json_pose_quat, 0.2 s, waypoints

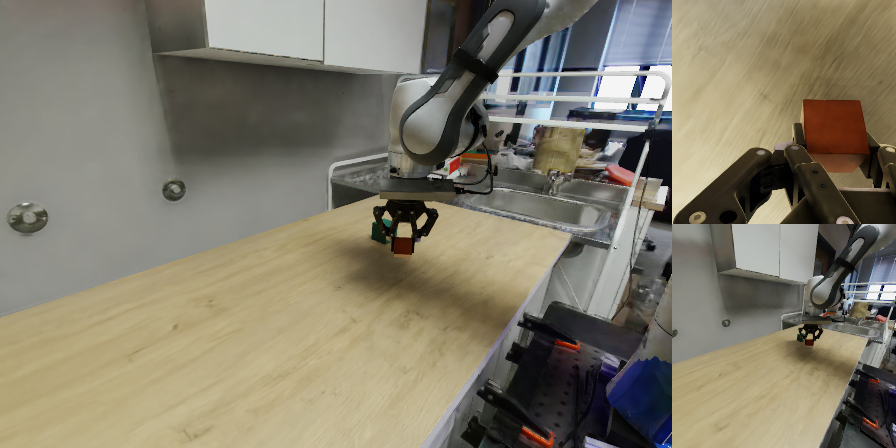R 470 -49 55, 1 -5 -100, 82 57 -2, 39. Camera 123 564 374, 62 -69 -36, -74 -67 2
{"arm": {"position": [0.470, -0.049, 0.055], "rotation": [0.018, 0.466, 0.884, -0.019], "gripper": 0.039}}

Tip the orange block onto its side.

{"arm": {"position": [0.481, -0.029, 0.061], "rotation": [0.166, 0.503, 0.842, -0.101], "gripper": 0.000}}
